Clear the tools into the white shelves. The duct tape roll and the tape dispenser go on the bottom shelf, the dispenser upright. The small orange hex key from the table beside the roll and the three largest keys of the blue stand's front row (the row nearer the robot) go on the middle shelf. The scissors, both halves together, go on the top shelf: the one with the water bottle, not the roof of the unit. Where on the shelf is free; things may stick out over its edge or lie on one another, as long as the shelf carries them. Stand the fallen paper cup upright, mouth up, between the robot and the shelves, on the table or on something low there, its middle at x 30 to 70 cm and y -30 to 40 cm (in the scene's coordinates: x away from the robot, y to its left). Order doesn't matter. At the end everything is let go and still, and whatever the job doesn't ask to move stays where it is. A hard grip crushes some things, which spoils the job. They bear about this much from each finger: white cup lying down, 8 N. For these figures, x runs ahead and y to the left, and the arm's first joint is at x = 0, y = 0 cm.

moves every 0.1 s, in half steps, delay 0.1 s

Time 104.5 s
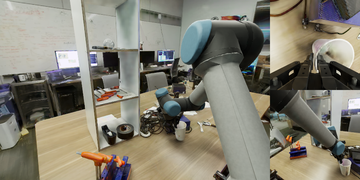C518 R567630442534593510589464528008

R483488483497500510500
R486492484499500509500
R486494486500500506500
R484494485500500506500
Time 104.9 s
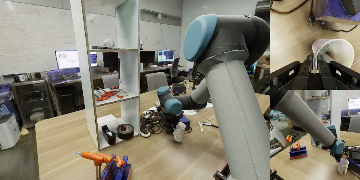C518 R564629438529595509591470529008

R485494488499500504500
R491492493
R491494493499500504500
R490492491
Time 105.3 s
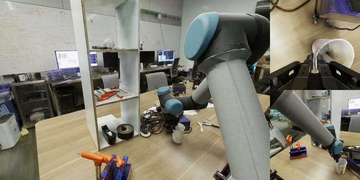C518 R563629436527596508592472529008

R488494490
R490492491501500504500
R489494493
R489492493499500504500
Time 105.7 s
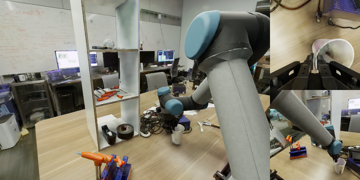C518 R561630434524597507592475529008

R492494496
R495492498
R496494501
R496496501
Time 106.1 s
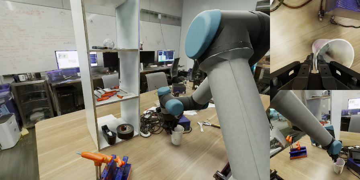C518 R560630434523597507593476529008

R496500501
R498502501
R498504501501500502500
R497504499
R497504499
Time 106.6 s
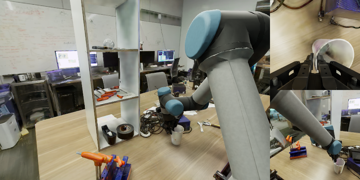C518 R560630434523597507593476529008

R498504501
R498506501
R498506501
R498506501
